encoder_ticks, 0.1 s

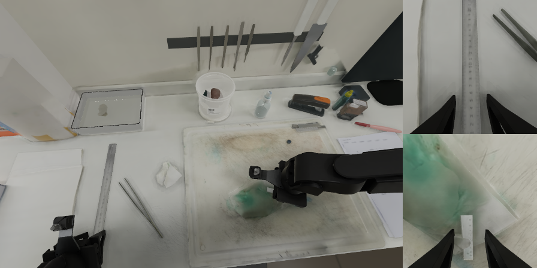R joints -55 51 112 -120 -46 -12 63, 333 -200 21, 1 0 -100, 96 -29 1, 38. L joints -13 -63 -70 133 81 68 22, 230 294 19, 58 5 -82, 9 -100 0, 40. Torso joints 45. Base. Camera 219 27 543, 51 -2 -86, -2 -100 1
1423,2626,3325,685,1521,1916,2762,38,1897,1329,1250,3562,2964,2827,2298,40,45,0,0,2048

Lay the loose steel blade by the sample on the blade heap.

1420,2624,3321,679,1519,1919,2767,6,1897,1329,1250,3562,2964,2827,2298,42,45,0,0,2048
